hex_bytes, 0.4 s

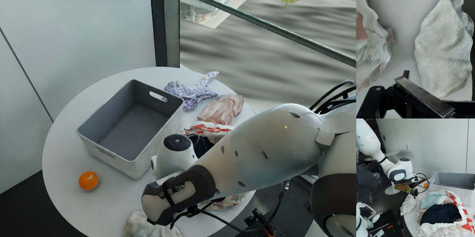R -57 856 331, -15 98 -12, -44 -18 -88, 88. Camera 969, 0 76 65, 100 0 0

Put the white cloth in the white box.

7DA812A4280B80D7D0007
